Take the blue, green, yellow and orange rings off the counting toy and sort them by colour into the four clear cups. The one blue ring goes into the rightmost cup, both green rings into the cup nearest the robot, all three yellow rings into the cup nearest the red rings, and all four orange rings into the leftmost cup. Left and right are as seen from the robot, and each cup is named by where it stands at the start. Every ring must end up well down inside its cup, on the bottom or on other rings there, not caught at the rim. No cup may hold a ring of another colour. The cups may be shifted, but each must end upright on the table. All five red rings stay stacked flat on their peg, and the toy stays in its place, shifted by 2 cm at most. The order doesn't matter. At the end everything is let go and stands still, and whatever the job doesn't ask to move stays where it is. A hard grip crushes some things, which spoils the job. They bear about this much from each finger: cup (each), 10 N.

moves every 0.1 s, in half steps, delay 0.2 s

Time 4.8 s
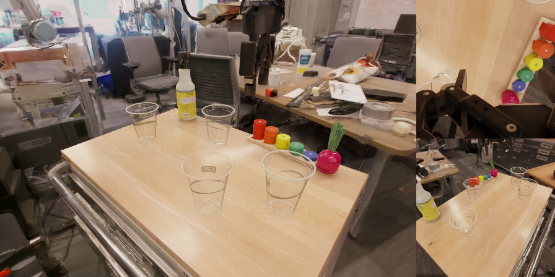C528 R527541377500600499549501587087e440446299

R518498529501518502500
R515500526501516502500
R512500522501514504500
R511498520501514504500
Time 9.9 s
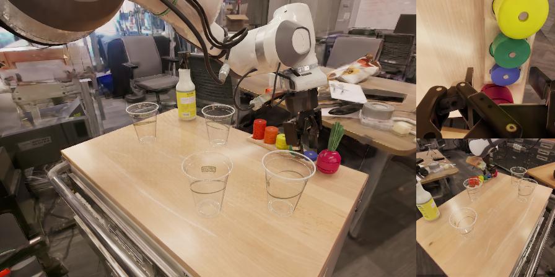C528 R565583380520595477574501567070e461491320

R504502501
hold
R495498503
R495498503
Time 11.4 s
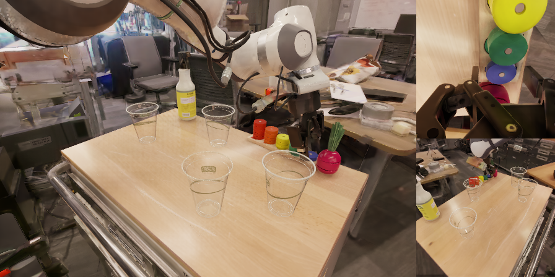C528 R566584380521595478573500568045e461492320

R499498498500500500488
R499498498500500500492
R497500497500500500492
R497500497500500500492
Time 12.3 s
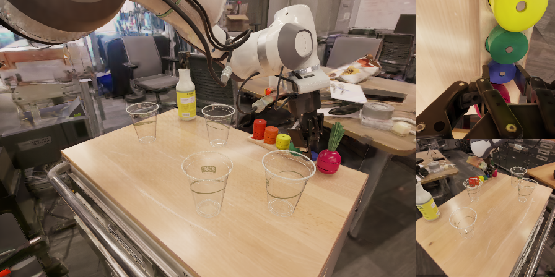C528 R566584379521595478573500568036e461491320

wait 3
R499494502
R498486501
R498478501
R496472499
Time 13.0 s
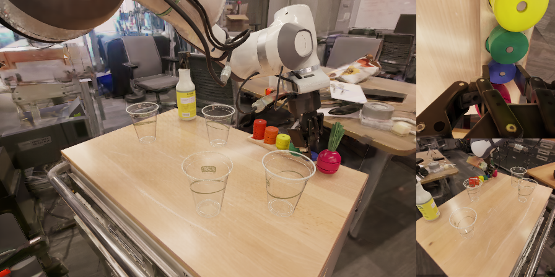C528 R566583380521595478573500568036e461490320

R491454503
R486438506
R474406511
R462378514494502505490
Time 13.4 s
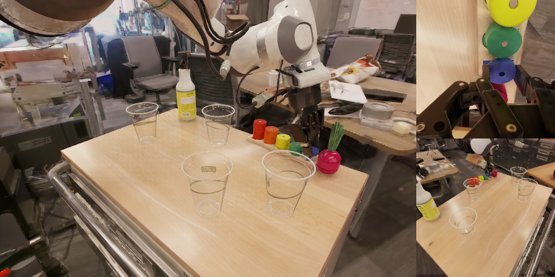C528 R566578381522595479573498568036e460487320

R445368487498502508490
R435366461503502511490
R432406429506502514490
R429442403509500517490
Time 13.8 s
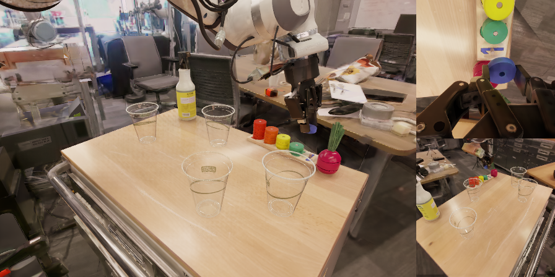C528 R561559382522596480573497568036e455475317

R427474396513500521490
R442496424514500517490
R445502427516500517490
R446504429518498516490
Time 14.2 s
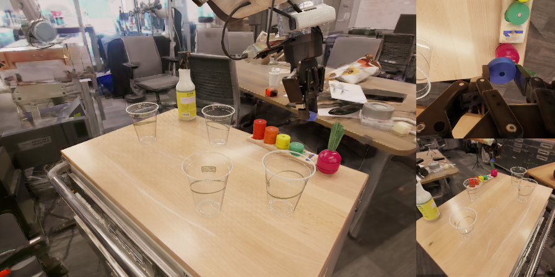C528 R554553370516597482574500567036e450462310

R446502425520498517490
R459498442517498514490
R461494438517500512490
R460492440517500512490
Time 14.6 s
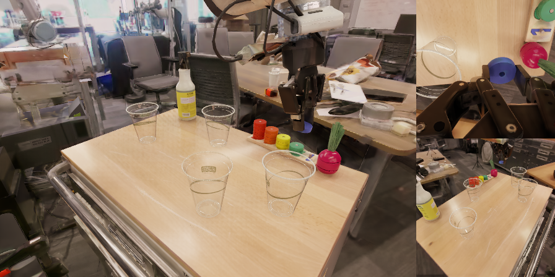C528 R548554358510599486574502567036e446453302

R462494438517500512490
R467492444518500510490
R474494454517500507490
R481496465517500507490
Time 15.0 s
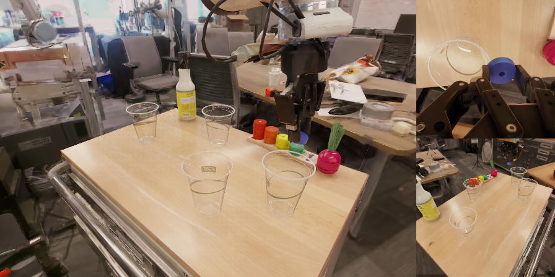C528 R542554348505599490574503568036e443446296

R487500475515500507490
R493500483513500504490
R499500489511500504490
R502498494511502504490
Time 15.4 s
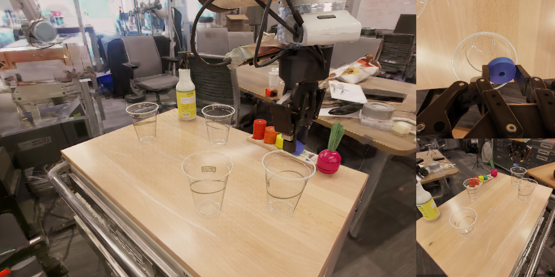C528 R538555341502600494573503568036e440443291

R504496495511502504490
R507494496512502502490
R508494494512500502490
R511492499510500501490
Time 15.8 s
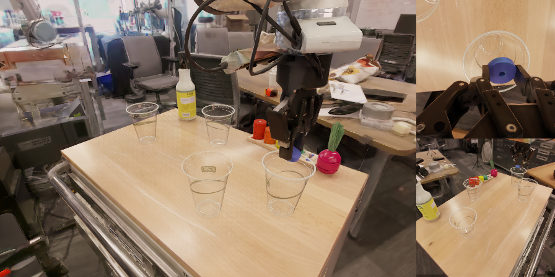C528 R536556338500600496573503568036e439442290

R513492504510502501490
R516490509508502500490
R517490512508502500490
R517490514508502500490
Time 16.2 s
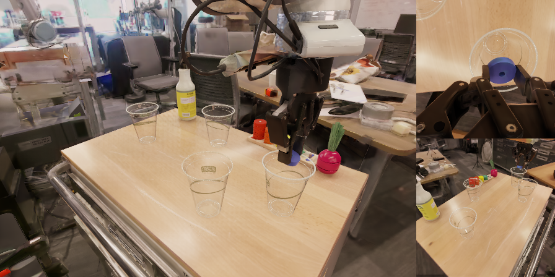C528 R535557337500600496573503568036e438441289

R517490512508502500490
R518490510506500500490
R517492507
R513494506
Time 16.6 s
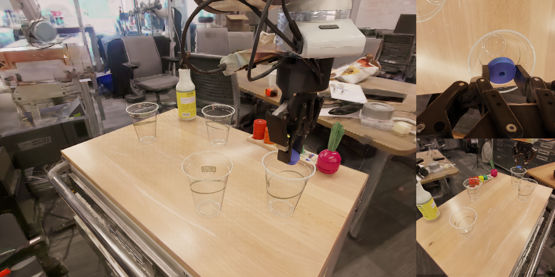C528 R536556338500600499574501568036e438441288

R508498507
R505502506
R501506502
R502506501
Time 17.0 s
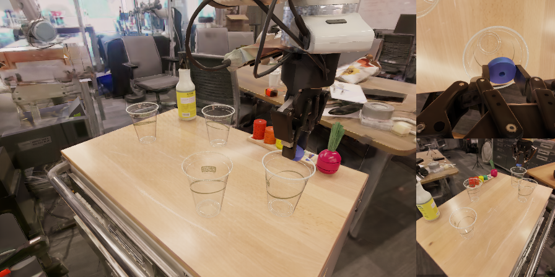C528 R537555339500600500573499568036e439441288

R502506501
R502506499
R501504498
hold
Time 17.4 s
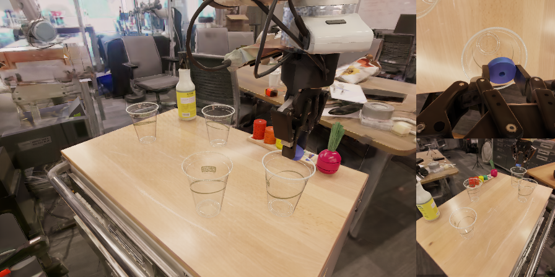C528 R537555339500600500573500568036e439442289

hold
hold
R499498498
hold
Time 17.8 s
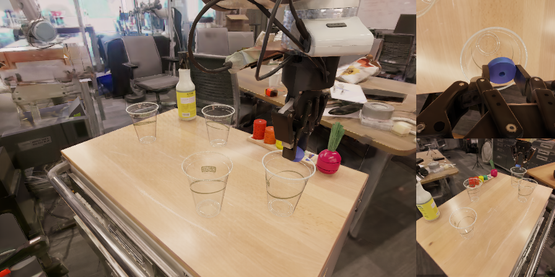C528 R538556339500600500573500568036e439442289

hold
hold
R494518498
R492538500
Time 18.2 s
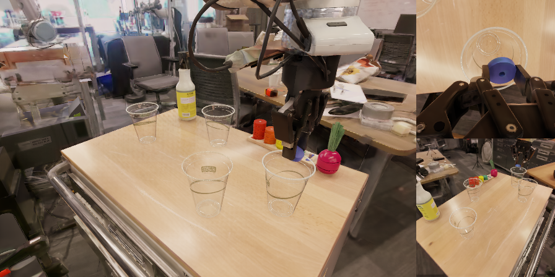C528 R537556339499600500573501568036e440442289

R487558500
R487574502
R491574503
R492566506
R493550508504500495490
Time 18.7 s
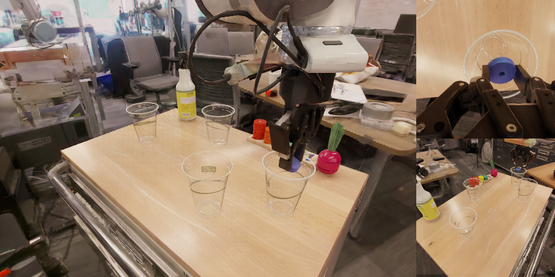C528 R536564338498600498573503568036e442444290

R495534509506500495490
R495520509506500495490
R495510509504500495490
R496506507504500495490
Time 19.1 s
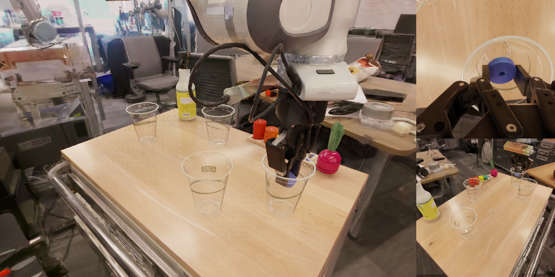C528 R536570338497600498574503567036e444446292

R496506507504500495490
R496506507504500495514
R496506507504500495506
R494504505504500495506
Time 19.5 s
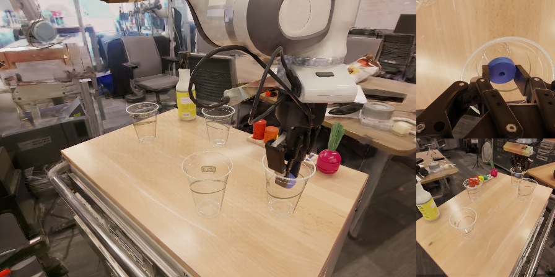C528 R536570338498600499574503567036e444446292

R495502503
R494498500
R494494500
R494494498
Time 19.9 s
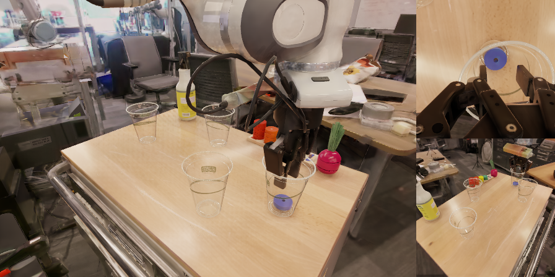C528 R536571339500600500574500567042e444446292

R496494499
R498494499
R500496500
hold
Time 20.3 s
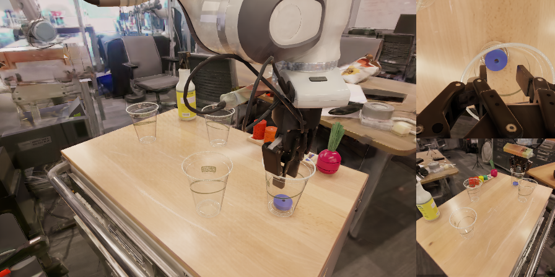C528 R535571339500600500574500567042e443445292

R500486500
R501472498
R501448498
R499426498
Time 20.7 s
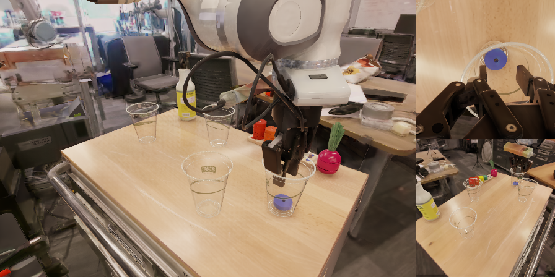C528 R536569339500600501574499567042e442444291

R508418523497500503505
R522418551497500503505
R538442574495500503508
R546472587494502505505
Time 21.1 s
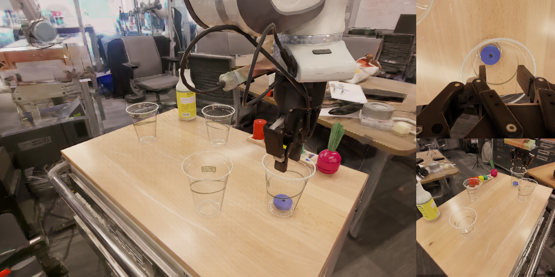C528 R537557343502600503573497568047e440443291

R552498591494504505500
R560516592492504506506
R565524593492504506506
R565522593493504504500
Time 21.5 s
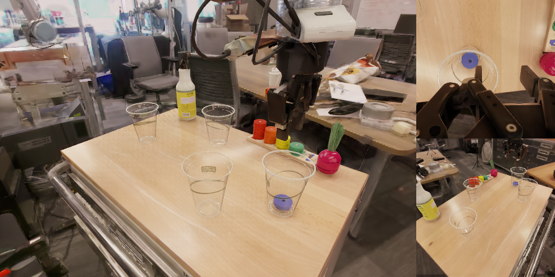C528 R540552354502600503572497569053e442445294

R567524596494504505505
R564524597494506505505
R563526595494506505500
R562540592494506505506
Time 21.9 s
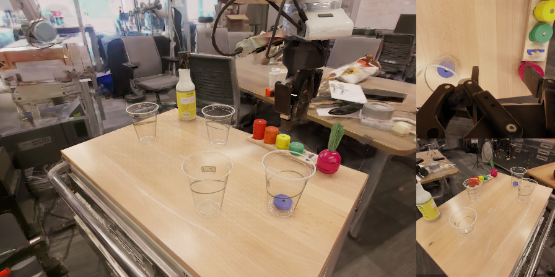C528 R547554369501600502572497569062e450455302

R560556590494506505506
R556566582495506503505
R550586570495506503500
R542594555495506503500
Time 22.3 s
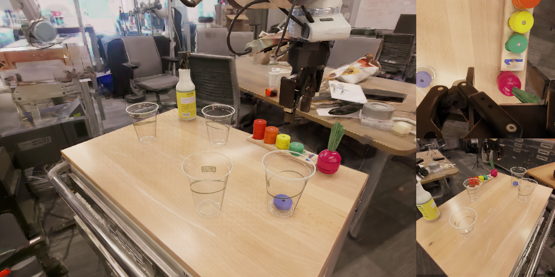C528 R553558380501600502572498569069e456467309

R533594542495506503500
R527580529495506503500
R521568519497506503500
R515556513497504503500
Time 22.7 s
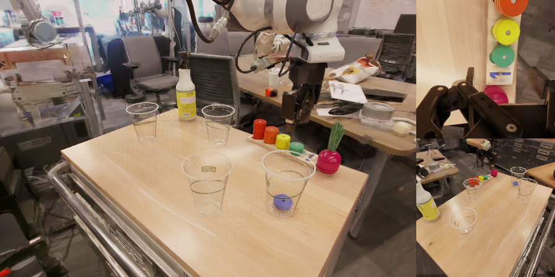C528 R556569386501600501572498569069e460477313

R510548507497504503500
R509544505497504503500
R508540502497506503500
R508538502497506503500
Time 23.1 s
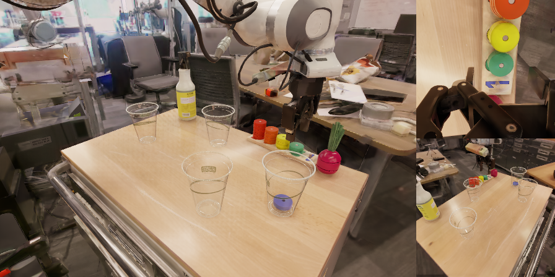C528 R557575387501600501572499569069e462483315

R508538502498506501500
R508538502
R508536502
R510530503
